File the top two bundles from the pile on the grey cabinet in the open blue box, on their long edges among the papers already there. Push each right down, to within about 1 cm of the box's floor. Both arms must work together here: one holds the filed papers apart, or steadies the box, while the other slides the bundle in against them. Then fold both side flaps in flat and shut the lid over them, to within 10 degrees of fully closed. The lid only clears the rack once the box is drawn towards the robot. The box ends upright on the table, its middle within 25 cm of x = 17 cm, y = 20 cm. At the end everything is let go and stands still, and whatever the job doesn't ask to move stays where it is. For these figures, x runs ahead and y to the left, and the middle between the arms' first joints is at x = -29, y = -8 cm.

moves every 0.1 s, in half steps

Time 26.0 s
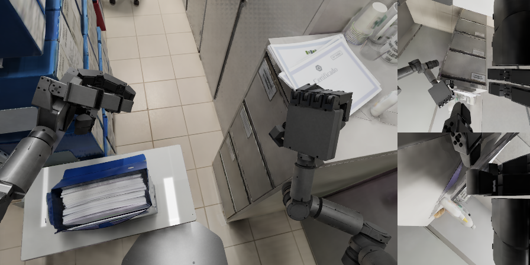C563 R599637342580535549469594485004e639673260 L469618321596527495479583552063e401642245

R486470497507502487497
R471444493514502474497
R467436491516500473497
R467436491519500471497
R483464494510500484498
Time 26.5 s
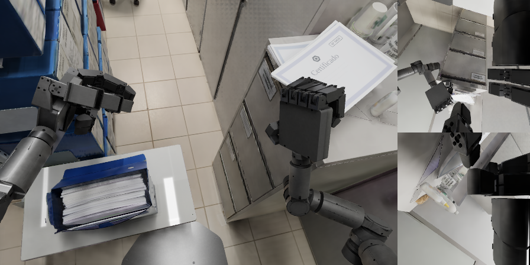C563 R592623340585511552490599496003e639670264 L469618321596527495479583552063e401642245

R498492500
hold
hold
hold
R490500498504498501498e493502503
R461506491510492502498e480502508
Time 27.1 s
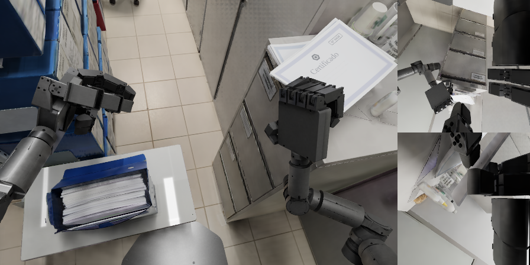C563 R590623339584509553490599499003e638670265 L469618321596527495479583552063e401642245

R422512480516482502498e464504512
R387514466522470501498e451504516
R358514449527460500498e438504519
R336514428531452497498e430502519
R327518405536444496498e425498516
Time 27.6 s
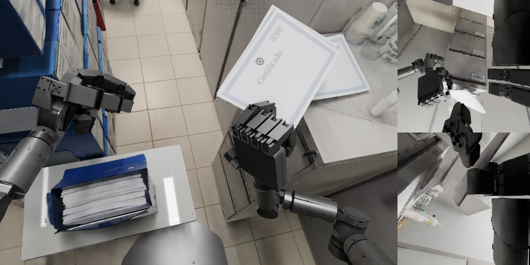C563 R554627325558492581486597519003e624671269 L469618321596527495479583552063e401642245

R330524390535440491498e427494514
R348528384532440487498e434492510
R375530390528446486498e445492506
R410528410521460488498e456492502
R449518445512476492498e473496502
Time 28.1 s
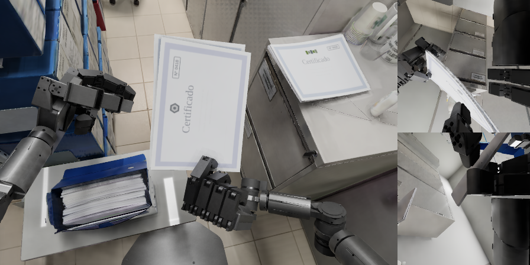C563 R520635297513466593482592536003e609669271 L469618321596527495479583552063e401642245

R482508481505492497498e492498500
hold
hold
hold
hold
L510502500501498494500
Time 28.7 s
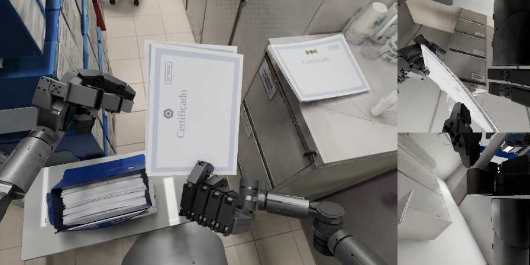C563 R519636296511465593483591536003e608669271 L469618321596526496480583552063e401642245

L522506501505498487500
L516506500504500493500
L516506500501498494500e524526493
L524504501505496489500e533534489
L529508500505498485500
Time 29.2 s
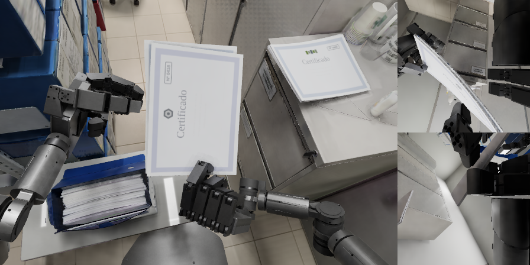C563 R519636296511465593483591536003e608669271 L475619322599516499487582555063e407649243

L527510500505498487500
L527508500502498490500
L527504500502498492500
L524504501501500494493
L524504501501500496493
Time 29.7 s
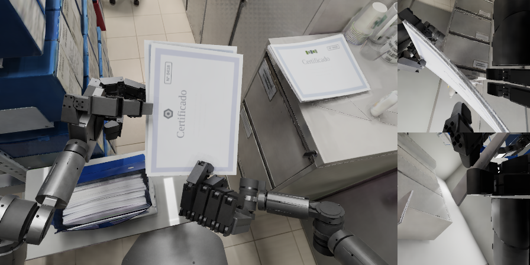C563 R519636296511465593483591536003e608669271 L482621322600508501493582557058e412654240

L524504501503498497494
L525504499503500495500
L525504499501500494495
L522504501
L515502499
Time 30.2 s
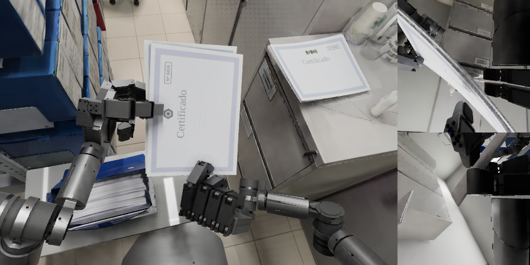C563 R519636296511465593483591536003e608669271 L488622322600504502496581559051e416655239

L504500499
hold
L500500500500500498460
L500500500500500498460
L500500500500500500487
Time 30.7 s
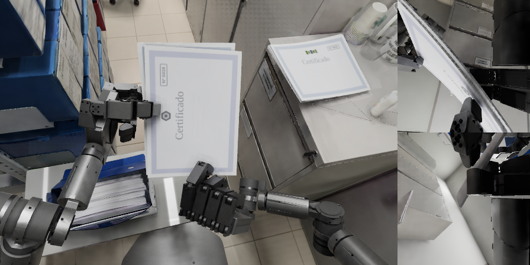C563 R519636296511465593483591536003e608669271 L488622322600504501496581558007e417656239

L500500500500500500492
L500498500500498498495
hold
hold
hold
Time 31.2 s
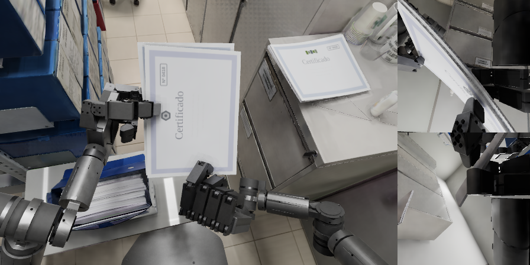C563 R519636297511465593483592536003e608669271 L489622321600504502496581558004e417656239

R500498500500500500540 L498498502
R500496498500500500540 L500496502
R500500500500500500540 L500500500
R500500500500500500540 L500500500
R498498500498498500540
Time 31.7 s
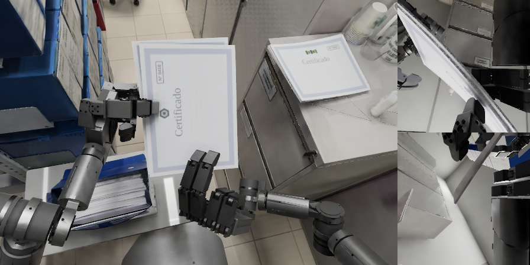C563 R519635296512465593482591537085e608669272 L488622322600504502496581559004e417656239

R500500500500500500540
R500500502500500500540
R498500500500500500526
R500500500500500500508
hold
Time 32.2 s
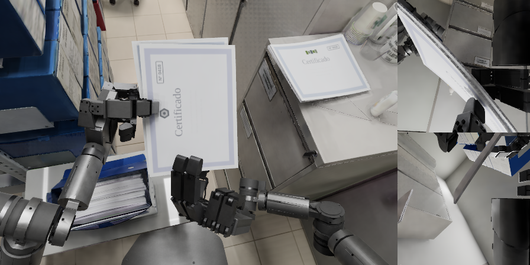C563 R519635296511465593482591537138e608669272 L488622322600504502496581559004e417655239

hold
hold
R500488492 L499484512
R502474484 L496468526
R504470482 L495460530
R504470482 L495462530
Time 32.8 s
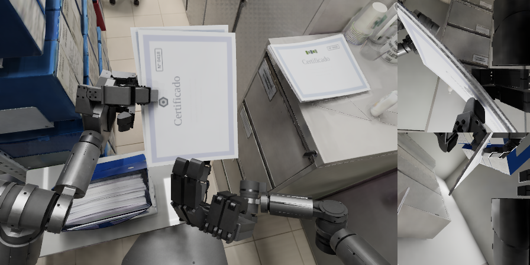C563 R519630293511465593482591537138e610668272 L487616327600504503495581558004e418651242

R502484490 L496478516
R502496498 L499494504
hold
hold
hold
R506518493496500499500e506508491
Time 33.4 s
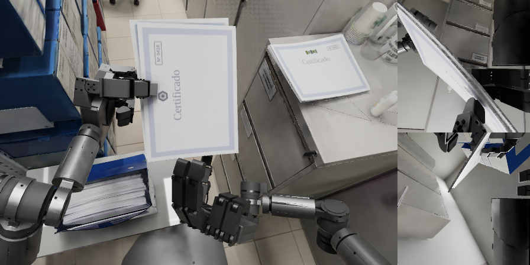C563 R520629292511465593482592536138e612669271 L487614329600504503495581558004e419649243

R523560472484498496500e526528469
R543598446473494494500e545544445
R555610430469494493500e557548431
R552594432469496493500e550538431
R535558453479496495500e533522454
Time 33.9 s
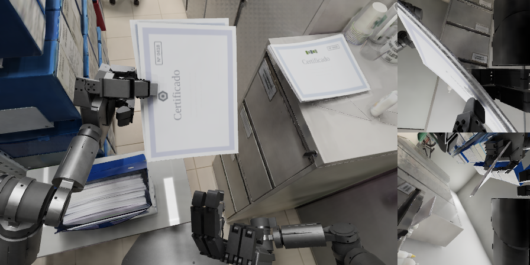C563 R531652277506487599486598513138e622678259 L487614329600504503495581559004e419649243

R513524480490498498500e513508480
R503506497
hold
hold
hold
L498500498503500505498e496498501
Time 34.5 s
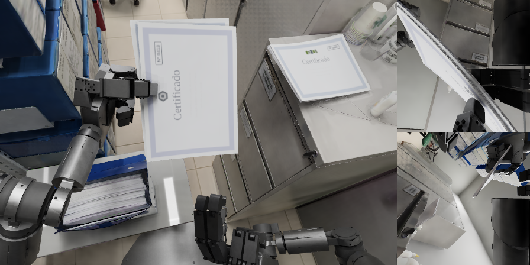C563 R532653276506490599486599511138e624679257 L487614328600504503495581559004e418649243

L495506495509502516498e479498501
L490516490516506528498e459500501
L483530486523508542498e437502498
L476546480528512556498e419498494
L467564472531514564498e405494487
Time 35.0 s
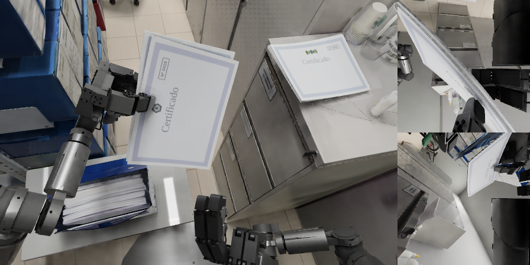C563 R532653276506490599486599511138e624679257 L483622324591541499474561575004e403648241

L457584466527516570498e396488479
L446604457524518573498e390482469
L431618450522518575498e388474458
L419628443516520575498e391468447
L408628434510520572498e399464438
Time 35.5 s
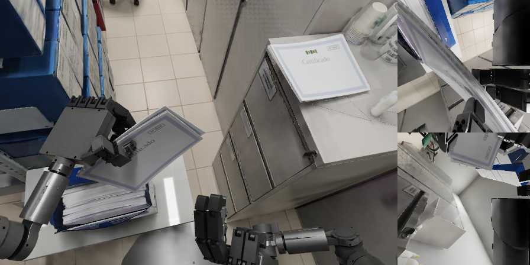C563 R532653276506490599486599511138e624679257 L467652310542591499462518591004e375642231

L402624426504520564498e407462430
L401614420500520555498e418460426
L406600419498516547498e432462427
L417582424495514540498e450466433
L435562434495512530498e463472445
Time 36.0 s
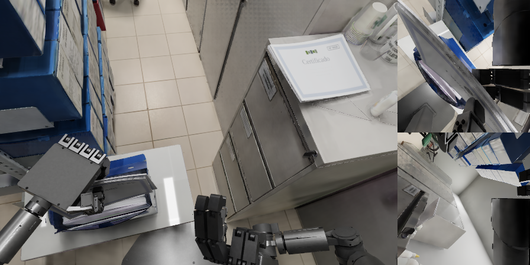C563 R532653276506490599486599511138e624679257 L444679289497600495473504596004e357633214

L452542448496508520498e475478457
L472524469497504512498e487488477
L488510489e496496491
L497502497
hold
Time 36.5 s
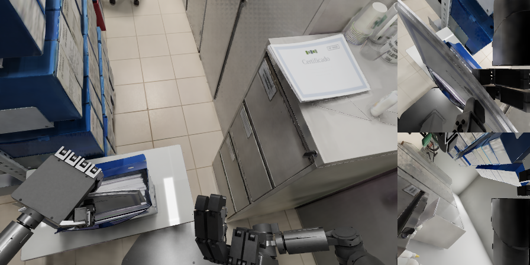C563 R532653276506490599487599511138e624679257 L439683283490599494476504597004e354630208

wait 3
R497500503e496500501
R493504513496502499500e495500503
R486512524491502496500e495498505
R480518534488502491500e496496507
R475524546484502490500e495496511
R471530555478504489500e491494512
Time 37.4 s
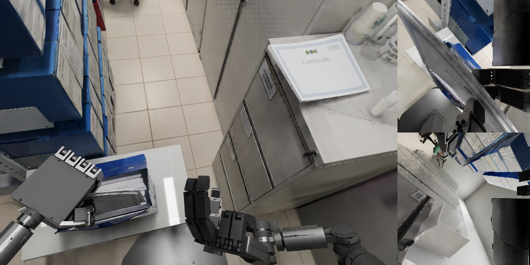C563 R527659285508502600494600498138e623678259 L439683283490599494476504597004e354630208

R470536561474504486500e491494514
R469544565473502486500e490492516
R468550567468504487500e488492518
R467556566464504486500e486490517
R467562562462500485500e487488520
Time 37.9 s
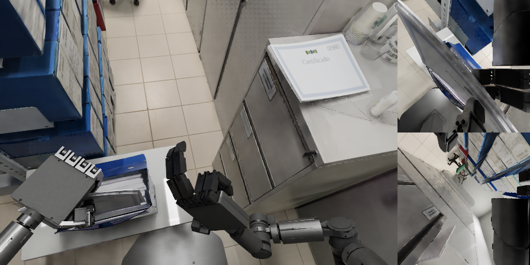C563 R518673304514532594507594467138e619676263 L439683283490599494476504597004e354630208

R470568559458500486500e487486522
R472572553456502488500e485486521
R472574543455500490500e483486521
R474574533453498491500e487484522
R476572523450498493500e487484522
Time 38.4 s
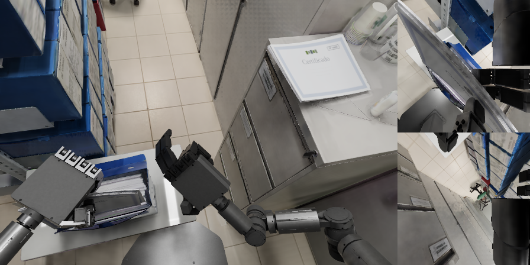C563 R511695316519568571516569429138e616672269 L439683283490599494476504597004e354630208

R477568511450498493500e485484519
R476564499450498495500e485482519
R476558488451496499500e485482519
R476548480451496499500e487482520
R478540472453498500500e486482517
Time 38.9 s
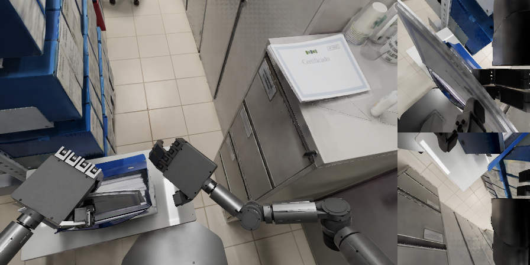C563 R505712313520593530520526406138e612667274 L439683283490599494476504597004e354630208

R475532466454496502500e486482515
R476524462456496502500e488484516
R478514462460498505500e489484514
R478506462462498506500e491484512
R482502463467498503500e491486510
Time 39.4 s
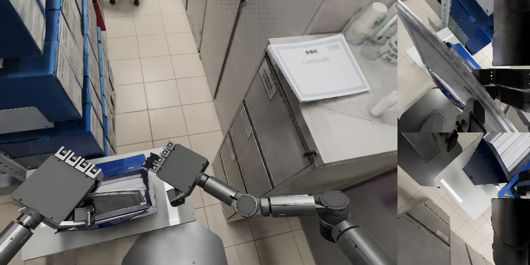C563 R499717303516598491523488403138e609663278 L439683283490599494476504597004e354630208

R483498467472498504500e492488508
R484494472476498505500e494490507
R487494477481498504500e495492505
R491496484487498503500e497494505
R496496491494500501500e497496503
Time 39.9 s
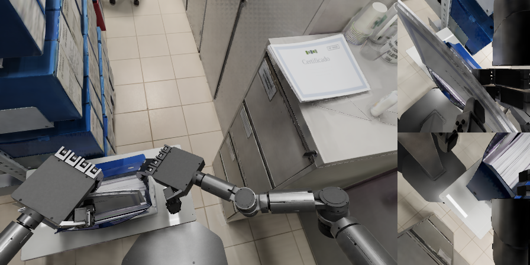C563 R495716296513595473525471408138e608661279 L439683283490599494476504597004e354630208

Re498498500
hold
hold
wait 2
R492508498 L500506498
R485518495 L502512498502500502498
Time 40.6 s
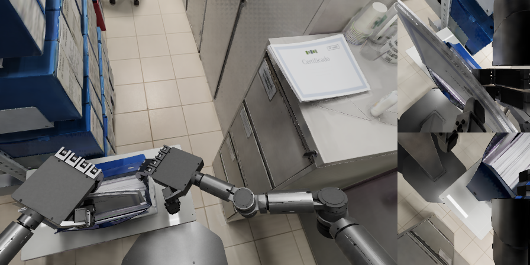C563 R494717296513595473525470408138e606661279 L439684283489599494476503597004e354631208

R489514495 L502510498
R489512495 L503510497502500500498e502528492
R485518495 L503514497e504534491
R489512495 L503510497
R489514495 L502508498502498500498
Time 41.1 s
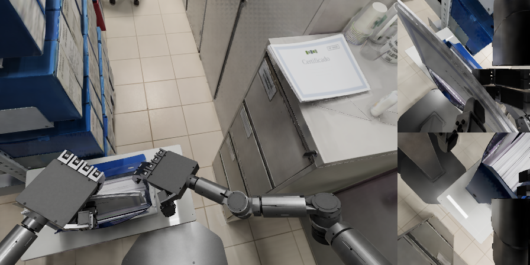C563 R491721294513595473525470408138e603664276 L439687283488599495475502597004e354636207

R485520495 L502512498503498503498
R491514496 L503510497
R495514497 L502514498
R494522499 L500524498
R496516499 L500516498
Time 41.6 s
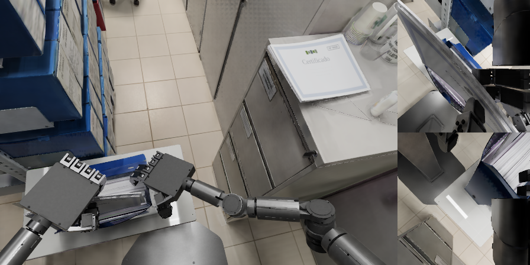C563 R489726293513595473525470408138e600667272 L439691282487599496474500597004e355640206

R500518500 L500516498
R500524500 L500522500
R500518500 L500516498
R498516500 L500514498
R498518500 L500518500
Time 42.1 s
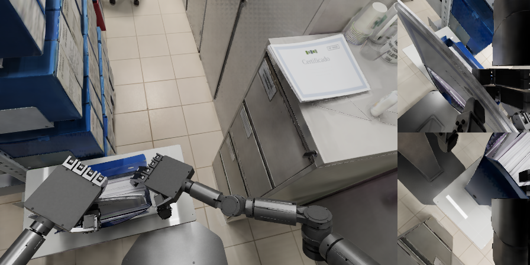C563 R488731293513595473525471408138e598669268 L440695282488599497475500597004e356643205

R500518500 L500518500
R500518502 L500516500
R500516502 L500516498
R502514502 L500514498
R500514500 L500514500e501496504
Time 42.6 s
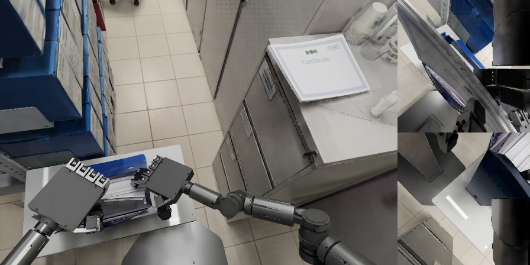C563 R488735293513595473525470408138e597670267 L441698282488599497475500597003e357645205

R500508502 L498508500e499492506
R502506502 L498506500
R500510500 L500508500
R500510500 L500510500
R502510502 L500510500
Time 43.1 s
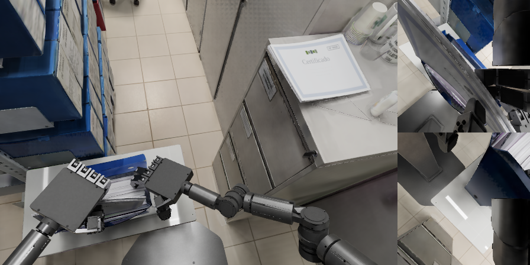C563 R488737293512595473525470408138e595669267 L441700282488599497475500597003e357645205

R502508502 L498508500
R502508502 L498508500502500500498
R500508500 L498508500
R502506500 L498506498e498492508
L500504500e500488510
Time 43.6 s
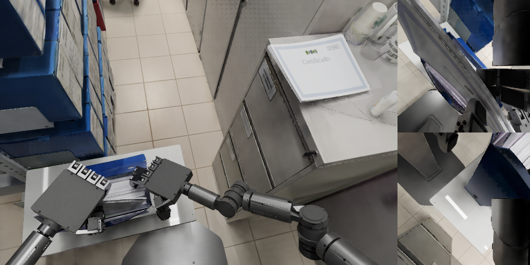C563 R487738294512596473525471408138e594667268 L441702282489599497475500597003e357646205

L498504502
L498506500
L498506500
L498506500
L498506502
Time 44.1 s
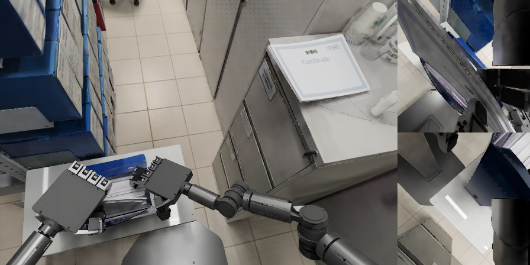C563 R487738293512596473525471408138e594667268 L441703282489599498475499597003e358646205

L498506502
L498506500
L498506500
L498506500
L498508500
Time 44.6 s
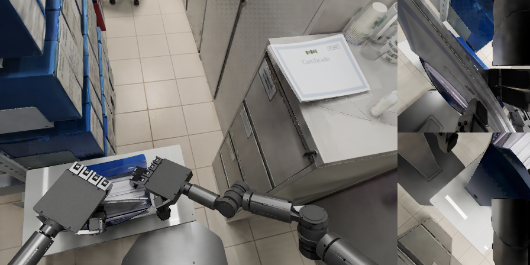C563 R487738293512596473525471408138e594667268 L441704282489599498475499597003e358647205

L498506502e500492508
L496502501e498490508
hold
hold
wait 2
L498482498503502495498
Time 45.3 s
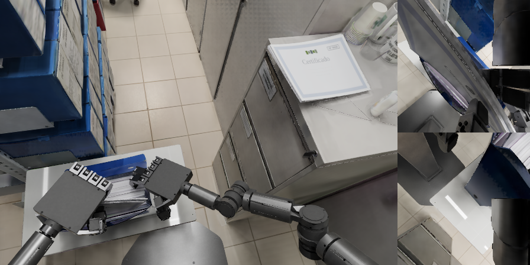C563 R487738293512596473525471408138e594667268 L441704282490599498475500597003e357646205

L497462493505506487498
L497464497504506484498
L498470502503504486498
L499474504503504486498
L499476504502504484498
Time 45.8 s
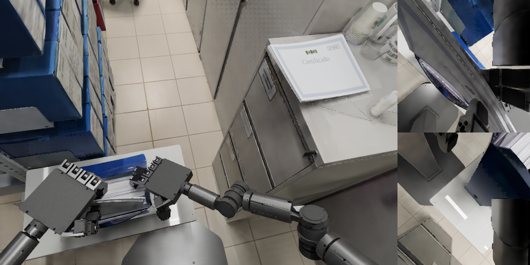C563 R487738293512596473525471408138e594667268 L441695281504600501480500598003e354643199

L499478504502504484498
L501478504502504484498
L499488504502502492498
Le499492504
Le499490506
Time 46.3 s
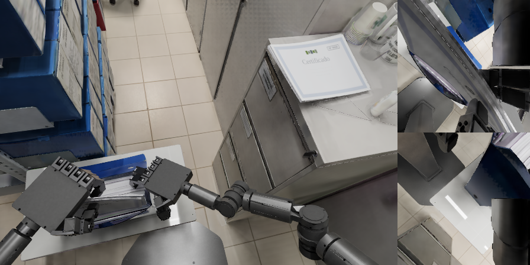C563 R487738293512596473525471408138e594667268 L440692282513599502483501598003e353642196

hold
hold
hold
hold
hold
L504502499500502500498
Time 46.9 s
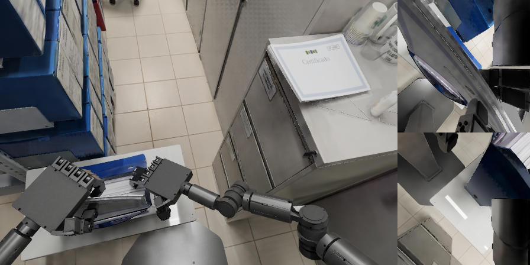C563 R487738293512596473525471408138e594667268 L441692282513599502483500599003e353642196

L506504499502506500498
L504510499
L500516500
L500518500
L500518500
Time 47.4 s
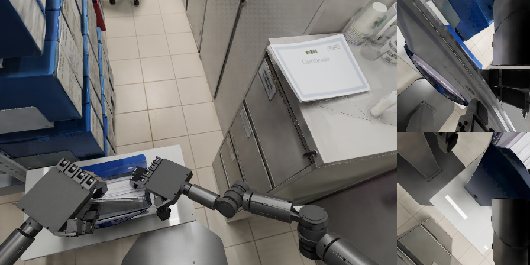C563 R487738293512596473525471408138e594667268 L441695282512599502485500599003e354645195

L500520498
L499522496500498500498
L499514496
L500512498e503500507
L500516500e503502507
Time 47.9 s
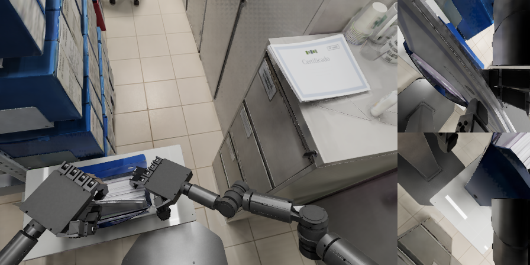C563 R487738293512596473525471408138e594667268 L441700282513599502484500599003e355648195

L500516500
L500514500
L500512500
L500512500
L500510500
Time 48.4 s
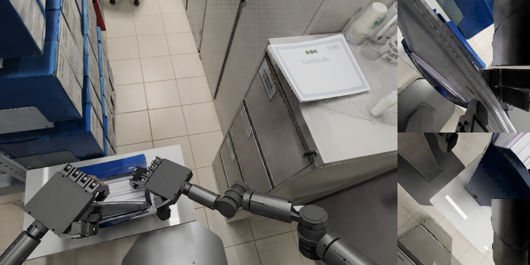C563 R487738293512596473525471408138e594667268 L441703282513599502484500599003e356651194

L500510500
L500510500
L500510500e500498508
L500508500e500496510
L500506502
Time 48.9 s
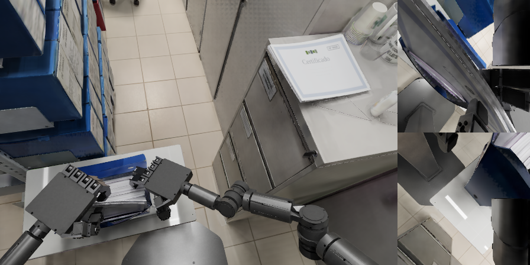C563 R487738293512596473525471408138e594667268 L442705282513599502485500599003e357652195

L500506502
L500506500
L498506500
L498506500
L498506500
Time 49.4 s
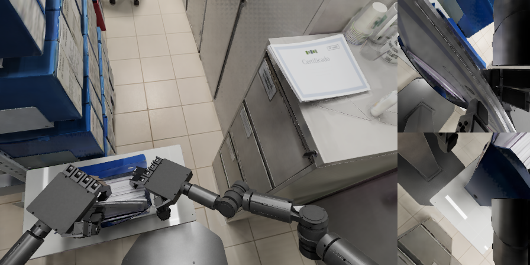C563 R487738293512596473525471408138e594667268 L442706282514599503485500599003e358652195

L498506502
L498508502
L498508500e500494508
L498508500e498494510
L498506502
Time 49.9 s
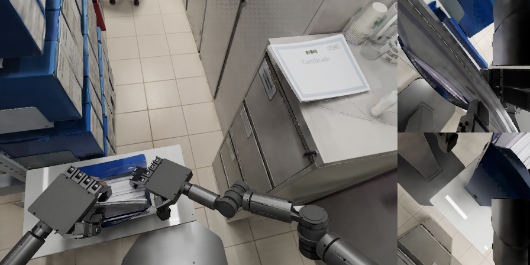C563 R487738293512596473525471408138e594667268 L442708282513599502485500599003e358652196

L500504500
L500506500498500500498
L500504502
L498500502
hold
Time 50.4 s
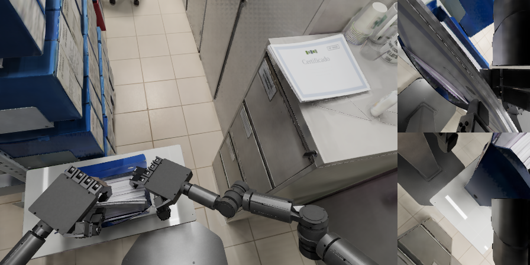C563 R487738293512596473525471408138e594667268 L442709282513599501485501599003e358653196

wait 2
L500512500
L498524500
L496530499500500498498
L496528499
L496530499502500498498
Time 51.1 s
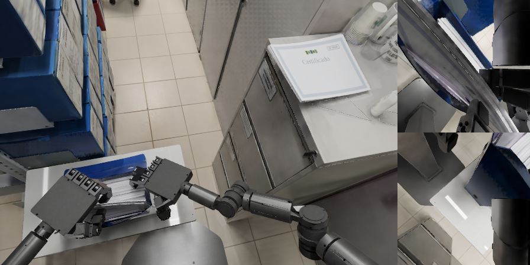C563 R487738293512596473525471408138e594667268 L440715282515599501484501599003e360657194

L498518500
L498520500
L498524500
L496528499500500498498
L496528499
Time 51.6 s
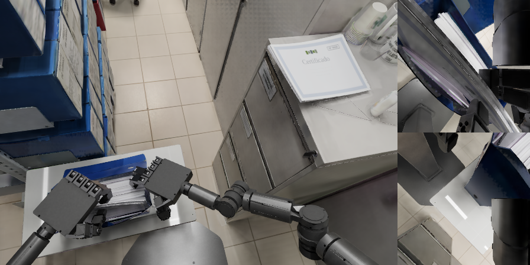C563 R487738293512596473525471408138e594667268 L440721282517598503484500599003e363660194

L498530500
L500518500
L498518500502500498498
L496526499
L497530497
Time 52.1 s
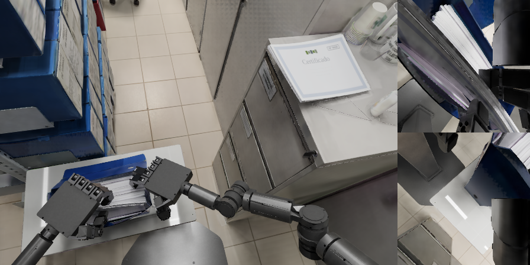C563 R487738293512596473525471408138e594667268 L440727282519598503484500599003e366663196

L498528498
L496528499502500500498
L498518500
L498518498
L496524499502498500498
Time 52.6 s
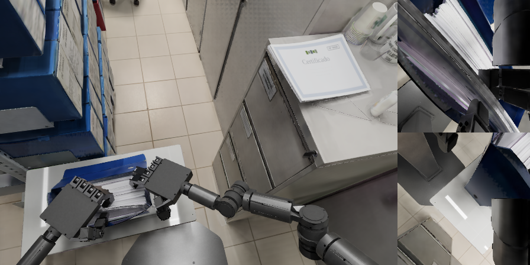C563 R487738293512596473525471408138e594667268 L439733282519598504484499599003e369666197

Re498494508 L498528500
Re498494508 L498530498504500501498
L498528498
L500518498
L500510500
